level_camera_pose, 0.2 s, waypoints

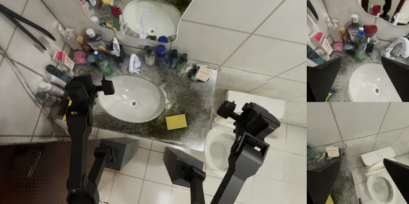R 353 649 102, 38 65 66, 87 -1 -49, 86. L -260 703 244, -5 56 83, 100 -1 7, 81. Camera 927, 0 98 20, 100 0 0
R588662276538565566587499451086 L435676311495556583600499507081

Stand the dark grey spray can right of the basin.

R601663266550565557576499435086 L420682308481550585597499523067
